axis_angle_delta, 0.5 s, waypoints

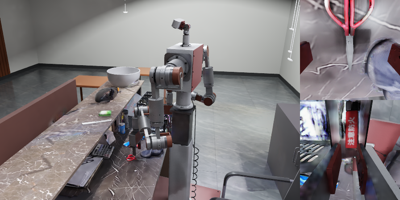R 188 -283 99, -4 9 -100, -99 -15 3, 17. L 270 188 73, -1 1 -100, 5 -100 -1, 84. Camera -429 1654 1043, 36 -87 -34, -93 -38 0

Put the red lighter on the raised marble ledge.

right position: -0.2 0.1 -3.0; rotation: 0.98 0.18 -0.06 0.6; gripper: 1.4
left position: 0.1 -0.2 0.1; rotation: -0.33 -0.59 -0.74 0.2; gripper: 8.4
